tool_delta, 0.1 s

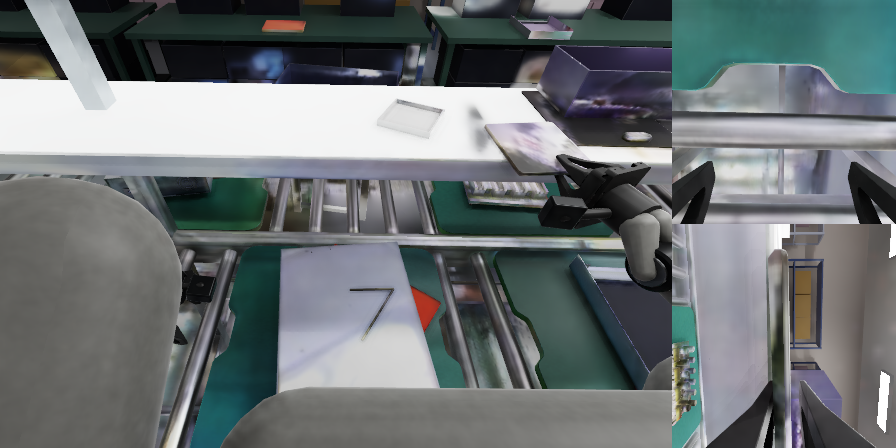R 362 305 436, -31 0 95, 0 -100 0, 15. L -286 605 324, 29 96 -1, -1 0 -100, 85. Base. Camera 666, 1 71 70, 100 -1 0

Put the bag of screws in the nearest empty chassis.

R499500500500500500485 L500500500500500500501 B500500500
